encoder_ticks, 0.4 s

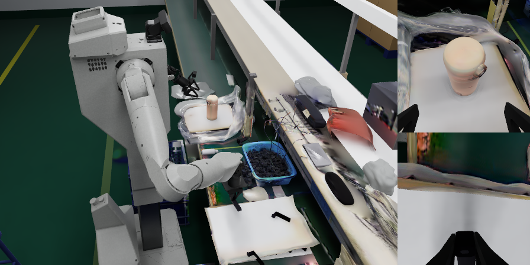R joints -12 -71 48 112 18 -31 61, 377 -352 102, 2 2 -100, 100 7 2, 20. L joints -38 31 31 -118 21 33 35, 397 464 227, 75 -27 -60, -34 -94 -1, 88. Torso joints -186. Base. Head -5 64. Camera -71 -1538 1329, 19 80 -56, 97 -23 0
1915,1241,2591,3321,2247,1692,2744,20,1614,2398,2403,708,2281,2423,2452,88,-186,0,0,2048,1989,2781

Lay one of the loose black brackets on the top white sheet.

1975,1230,2576,3255,2196,1684,2672,0,1614,2398,2403,708,2281,2423,2452,90,-186,0,0,2047,1989,2781
